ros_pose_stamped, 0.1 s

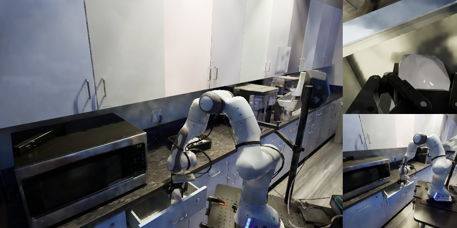R 418 -132 101, -2 19 -98, 80 59 10, 73. Camera 111 872 999, 30 -90 -32, -95 -32 0
pose: {position: {x: 0.4176, y: -0.1316, z: 0.1009}, orientation: {x: -0.443, y: -0.891, z: -0.082, w: 0.052}}
gripper: {position: 0.0734}

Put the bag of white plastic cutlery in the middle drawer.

pose: {position: {x: 0.4130, y: -0.1371, z: 0.0912}, orientation: {x: -0.428, y: -0.904, z: -0.016, w: -0.018}}
gripper: {position: 0.0342}
